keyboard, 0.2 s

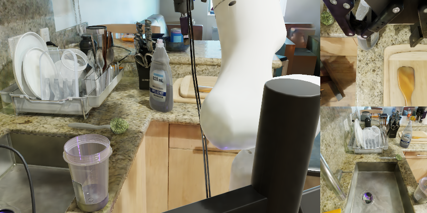R 105 222 1177, 13 99 0, 15 -2 99, 75. Camera 644, 0 39 92, 100 0 0

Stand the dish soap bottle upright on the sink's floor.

> a31 r19 s13 j3
